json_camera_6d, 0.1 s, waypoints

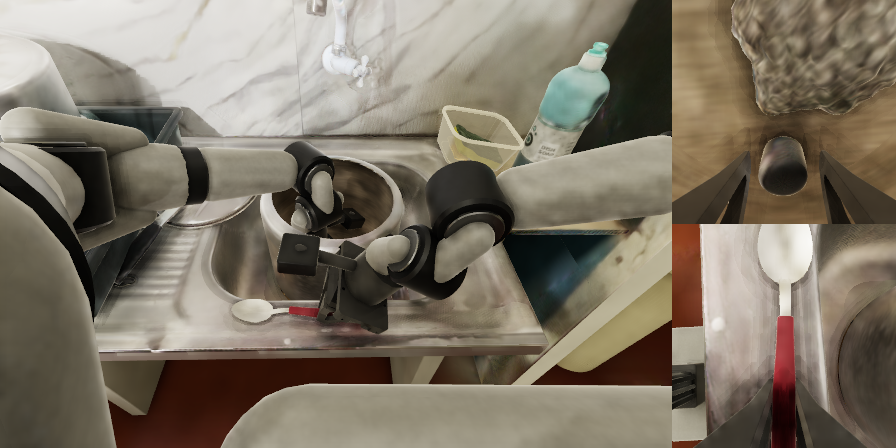R -14 119 446, -53 56 64, 7 -72 69, 13. L -44 90 641, 0 70 72, 61 57 -55, 44. Base. Camera 419, 0 -69 -72
{"right": {"position": [-0.014, 0.119, 0.446], "rotation": [-0.846, -0.410, -0.341, 0.071, -0.721, 0.690], "gripper": 0.013}, "left": {"position": [-0.044, 0.090, 0.641], "rotation": [0.791, -0.436, 0.429, 0.611, 0.569, -0.550], "gripper": 0.044}, "base": [0.000, 0.000, 0.000]}

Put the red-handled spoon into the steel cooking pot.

{"right": {"position": [-0.014, 0.118, 0.447], "rotation": [-0.850, -0.411, -0.331, 0.072, -0.712, 0.699], "gripper": 0.007}, "left": {"position": [-0.044, 0.090, 0.641], "rotation": [0.792, -0.435, 0.430, 0.611, 0.572, -0.547], "gripper": 0.046}, "base": [0.000, 0.000, 0.000]}
